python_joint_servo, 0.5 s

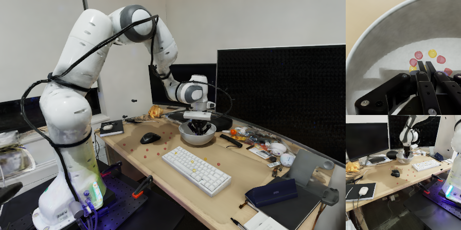R joints -14 31 0 -115 -1 147 -29, 587 -151 42, 0 0 -100, -25 97 0, 9. Camera -217 -560 503, 76 56 -34, 58 -81 -4
arm.servo_j([-0.240, 0.547, -0.008, -2.009, -0.017, 2.571, -0.513])
arm.gripper.move(0.009)

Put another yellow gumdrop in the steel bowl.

arm.servo_j([-0.237, 0.522, -0.008, -2.020, -0.017, 2.557, -0.511])
arm.gripper.move(0.031)
